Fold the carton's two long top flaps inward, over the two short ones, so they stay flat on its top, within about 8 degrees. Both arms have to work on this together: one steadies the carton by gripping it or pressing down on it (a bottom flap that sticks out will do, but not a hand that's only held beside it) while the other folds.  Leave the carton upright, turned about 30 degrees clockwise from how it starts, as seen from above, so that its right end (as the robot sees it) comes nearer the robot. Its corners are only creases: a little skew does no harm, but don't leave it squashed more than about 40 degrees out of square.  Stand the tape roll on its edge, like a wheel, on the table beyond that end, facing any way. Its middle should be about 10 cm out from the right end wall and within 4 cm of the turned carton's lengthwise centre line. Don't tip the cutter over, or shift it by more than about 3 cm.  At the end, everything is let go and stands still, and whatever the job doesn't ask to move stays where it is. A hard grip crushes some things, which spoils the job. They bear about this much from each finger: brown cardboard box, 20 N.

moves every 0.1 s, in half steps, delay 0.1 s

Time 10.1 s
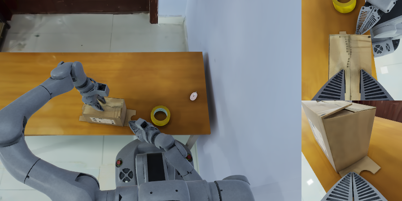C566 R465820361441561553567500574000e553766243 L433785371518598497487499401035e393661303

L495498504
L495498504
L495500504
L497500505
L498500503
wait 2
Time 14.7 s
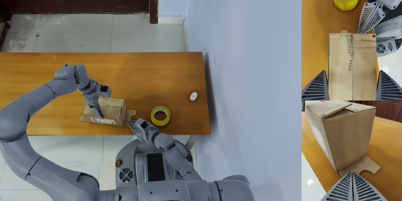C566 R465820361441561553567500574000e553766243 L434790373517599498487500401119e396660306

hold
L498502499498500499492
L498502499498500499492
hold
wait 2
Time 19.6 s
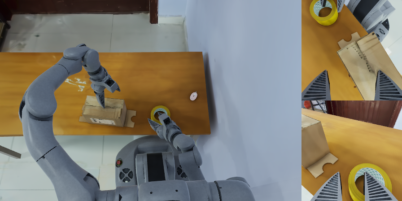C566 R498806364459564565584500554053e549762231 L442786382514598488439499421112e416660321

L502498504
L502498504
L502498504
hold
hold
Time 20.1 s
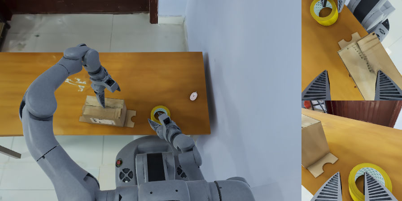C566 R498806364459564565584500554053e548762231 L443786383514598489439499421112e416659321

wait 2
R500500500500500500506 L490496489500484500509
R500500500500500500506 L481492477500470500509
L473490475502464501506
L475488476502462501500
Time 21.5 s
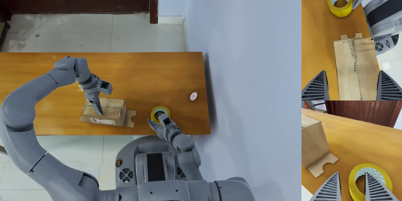C566 R498806364459564565584500554058e546761230 L436784374517598495476500403119e406650310

Re481492493 L490500489500488500500
L490502489500488500500
L490502489500488500500
L492500493500492500500
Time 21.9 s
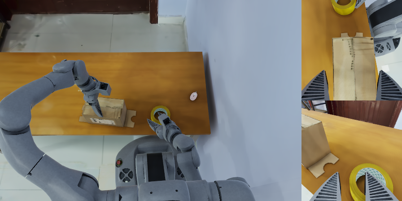C566 R498806364459564565584500554058e544760229 L435784373517598497483500401119e405649308

L495500497500496500491
L497502498499498502491
L498502496
L498502496
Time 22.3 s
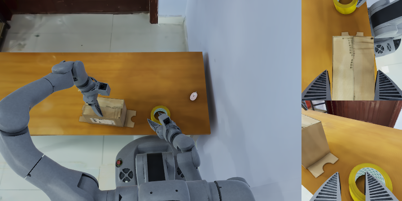C566 R498806364459564565584500554058e544760229 L434784372517598498487500401110e404649307

L498502496
hold
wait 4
L499506497500500500511
L499514497500498500511
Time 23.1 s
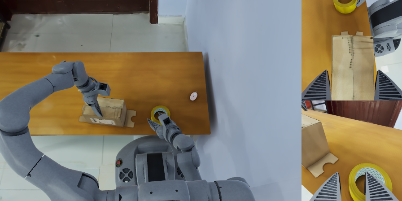C566 R498806364459564565584500554058e544760229 L433785372517599497487500401112e404649307

L500518500500500500506
L501520498
L500514500
L501512503
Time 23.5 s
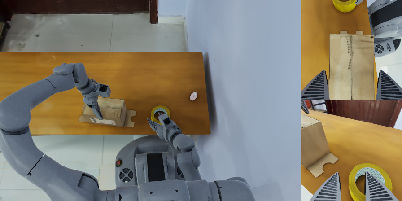C566 R498806364459564565584500554058e544760229 L433787371517598497488499401119e404650308

L501512503
L499512502
L498510503
L498510503
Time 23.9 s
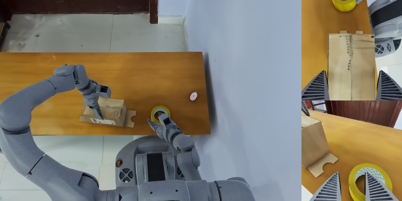C566 R498806364459564565584500554058e544760229 L434790371517598497488499401119e404651308

L498506503
L500504504
L498502503
L498502503
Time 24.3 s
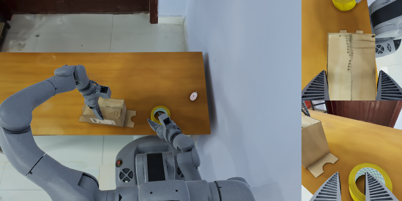C566 R498806364459564565584500554058e544760229 L434791371517598497488499401119e404652309

L498500503
L498500503
hold
hold
hold
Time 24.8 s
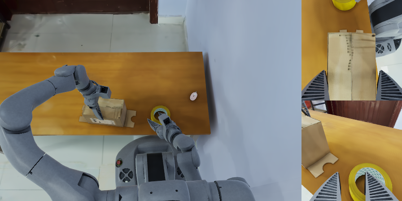C566 R498806364459564565584500554058e544760229 L433791371517598497487499401119e404652309

hold
L502500501500500500491
L502500501500500500491
hold
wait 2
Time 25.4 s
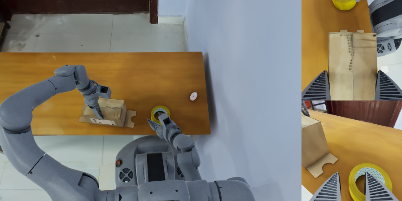C566 R498806364459564565584500554058e544760229 L433791371517599497487499401112e404651309

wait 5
L500494500
L500488500
L500476500
L500466500
L509472512501514498500
L519482523501528498500
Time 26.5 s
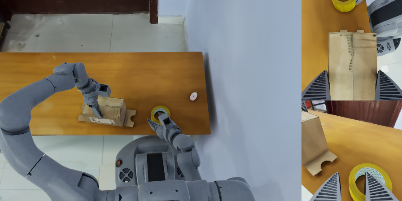C566 R498806364459564565584500554058e544760229 L434786372517599497485499401112e405650308

L521494527500536500500
L522498525497536501500
L519504523497534501500
L515508518500528500500
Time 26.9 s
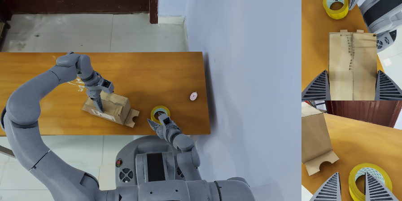C566 R498806364459564565584500554058e544760229 L438784378516598493462500407112e410652314

L511508513500522500500
L506504506500512500500
L504506505499510502500
L505504508499512502500
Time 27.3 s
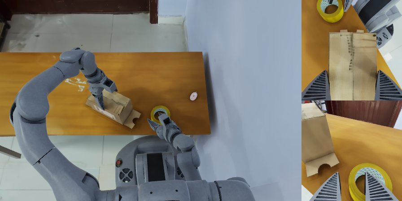C566 R498806364459564565584500554058e544760229 L441785380516598491450500413112e413656318

L505504508500514500500
L503504507500512500500
L503504507500510500500e526504515
L505504508500510500500e529504515
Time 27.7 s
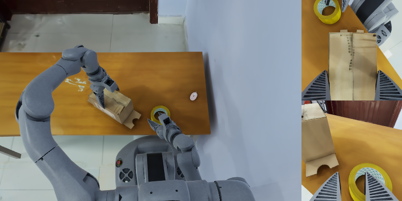C566 R498806364459564565584500554058e544760229 L442785382515598490444500417112e416658320

L510498511500510500500
L507500504
L504500498
hold
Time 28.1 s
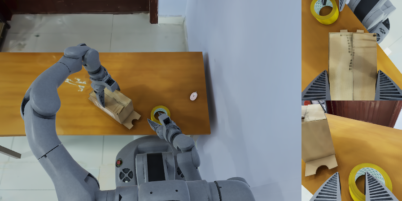C566 R498806364459564565584500554058e544760229 L442786383513598489439499421112e420659322

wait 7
R497522505497492498500 L500508500
R493542512491484495500 L500516500
R490544520491488492500 L500518500
R492542521491494492500 L497518501
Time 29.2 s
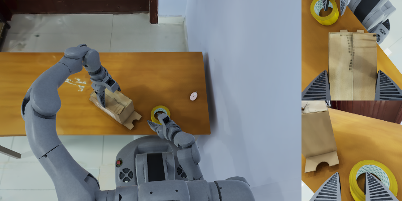C566 R498812365457568560581500559058e546763234 L443787383514598488439499421112e420659323

R491528511495496497500 L495516501
R494514506e481496500 L493514503
R495504501502500501460e478492494 L493510503e513498505
R495502497500500500460 L495508501e514496504
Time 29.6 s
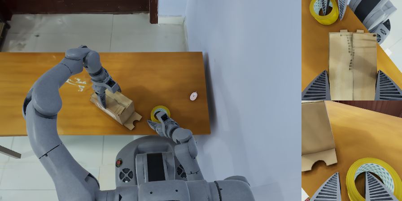C566 R497817367457570557579499561058e546764240 L443789383515598488440500420112e420661323

R500500500500500500462 L501500505502500501509
R500500500500500500475 L500500504502500501509
R500500500500500500475 L499500502502500501506
R500500500500500500475
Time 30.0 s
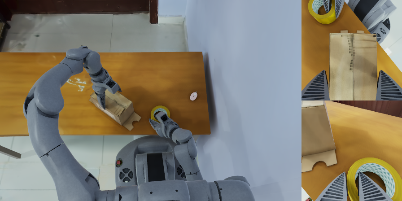C566 R497818367457570557580500561026e545764239 L443790383514598489439499421119e422660324

L496502502
L496502502
R500482500503500502490 L496498502
R499464502506500506490 L497496501
R491452499511502516490 L497478501
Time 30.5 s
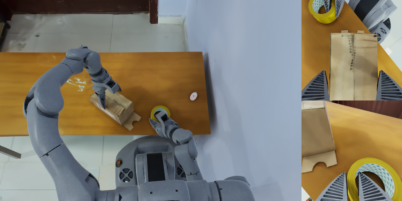C566 R497816367457569558580500560025e544763237 L443790383514598489439500421119e422659323

R481446496514504527477e474472442 L498460499
R481448493515506530477e474468438 L496442495501492498500
R481448493515506530477 L493430489499482497500
R484450493515506530490 L488424486500480500500
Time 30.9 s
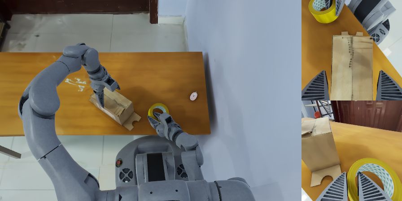C566 R494805367447554565581508559024e541759229 L442782382514598489442499419119e420654321

R484448495515506530490 L487424487501480498500
R491472495509504517490e506488474 L494452494501488498500
R499494497e515500490 L500482500
L504496498
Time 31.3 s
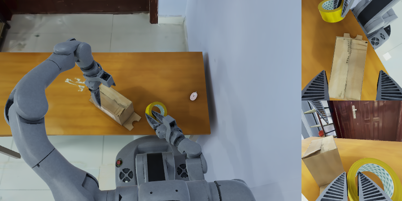C566 R491798366442540571581516557024e540755222 L439771380515598491451499413119e417647315

R496496500 L504498498
R497494501 L504498498
R496494500 L504500498
R496496500
R497496501
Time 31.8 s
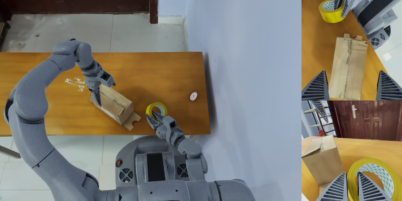C566 R492798366442541571581516557024e541755221 L440771380515598491451499413119e417646315

hold
hold
R497496501e498500499
R496494502500502504490e500500500
R494490506500504507490e500500500
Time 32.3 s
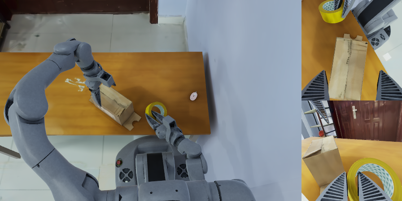C566 R491797366442540571581516557024e541755221 L440771380515598491451499413119e417646315

R491486507499504509490e503500499
R490482506499504513490e504502500
R490480508499506518490e504502500
R493476512498508520490e506502501
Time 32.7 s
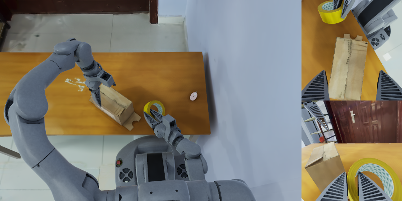C566 R488793367441534573580524554024e541755221 L440771380515598491451499413119e417646315

R497476512497510521490e506504501
R501476514495512525490e508504502
R502476515492512525490e508504502
R507480516491512527490e508504502
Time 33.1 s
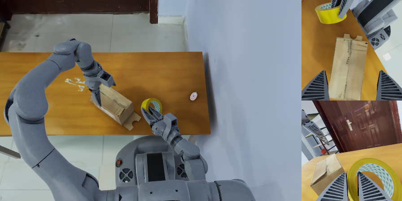C566 R486787369440526576579538549024e542756221 L440771380515598491451499413119e417646315

R509480517490514529490e511504502
R513482517488514528490e511504502
R512486514485514529490e510504503
R514492515482514531490e510504503
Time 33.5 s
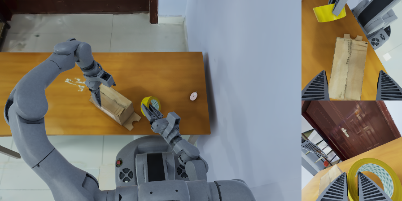C566 R487782372443519580571561536024e544756221 L440771380515598491451499413119e417646315

R515496514481514533490e510504503
R518502513480514530490e511504502
R518510509478514529490e511504502
R516514505475512530490e511504502
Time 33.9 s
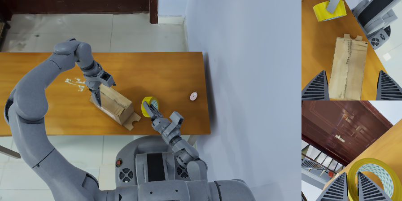C566 R488781374446518582556581518024e546757221 L440771380515598491451499413119e417646315

R512520500473510530490e510504503
R511524497472508528490e510504503
R508526495473506526490e511504504
R504526493473506526490e510504503
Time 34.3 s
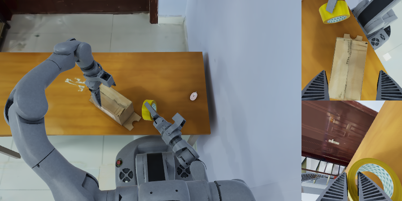C566 R489784373447522582539592500024e548757221 L440771380515598491451499413119e417646315

R501526491474506524490e510504503
R498524487475504522490e510504503
R493522484475500522490e508504502
R491522483477500519490e507504504
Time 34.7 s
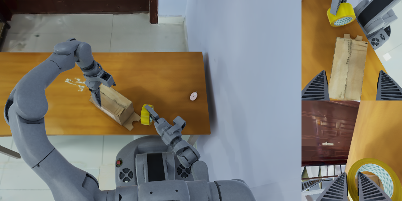C566 R488789370444529578518596477024e550758221 L440771380515598491451499413119e417646315

R491518483481500517490e507502504
R490514485484498516490e505502503
R490514485486498512490e505502503
R493510489488498509490e505502503
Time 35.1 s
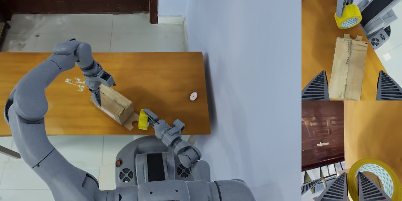C566 R485792366440532573505593464024e551758221 L440771380515598491451499413119e417646315

R495504492491500507490e503502502
R498502499e501502503
Re501502503
hold
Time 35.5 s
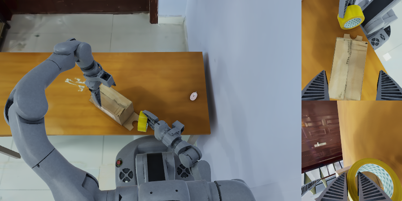C566 R485793364438534571502591459024e552758221 L440771380515598491451499413119e417646315

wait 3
R501510503
R501522503500498500490
R501528505
R505526508498500499490
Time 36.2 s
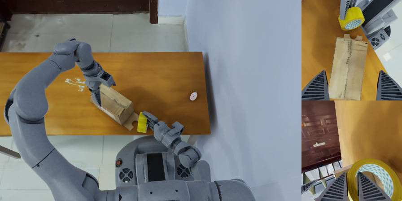C566 R484797364438534571502591458024e552758222 L440771380515598491451499413119e417646315

R504518505
R504512505
R504506505
R506502506
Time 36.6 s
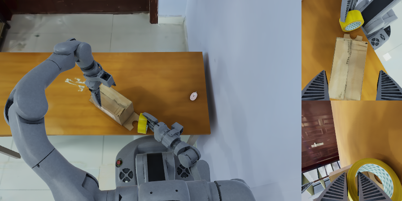C566 R484801364438535570502590457024e553759223 L440771380515598491451499413119e417646315

R506500506503500499537
R504500505503500499537
R504498505501500498530
R503500502501500498506
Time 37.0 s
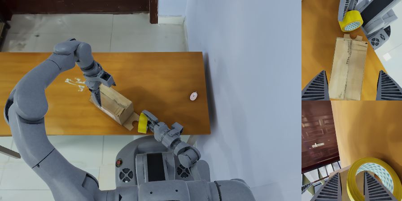C566 R484801364438534570501590457056e553759223 L440771380515598491451499413119e417646315

R503500502
hold
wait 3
R511498490
R519498479
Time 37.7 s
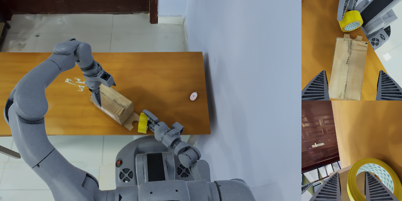C566 R485801365438534571502591458059e553759222 L440771380515598491451499413119e417646315

R528498461
R531496456
R522498462
R517500468
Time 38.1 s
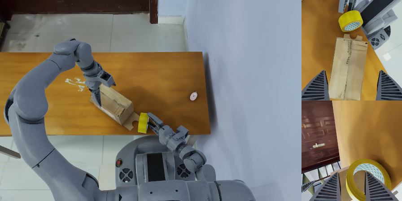C566 R491800359439534571503591458059e556756217 L440771380515598491451499413119e417646315

R516498472
R515498474
R511498478
R509500482
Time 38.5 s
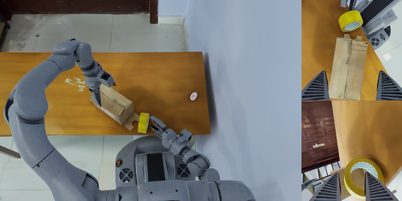C566 R495799355438535571503591458059e559754214 L440771380515598491451499413119e417646315

R506498485
R506498485
R505498487
R505498487
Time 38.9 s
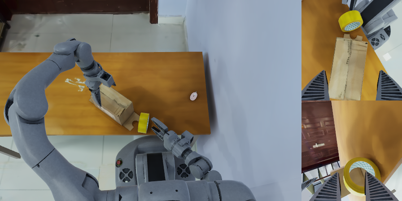C566 R497799353438535571503591458059e560753212 L440771380515598491451499413119e417646315

R505498487
R502498489
R499500495
R498498496
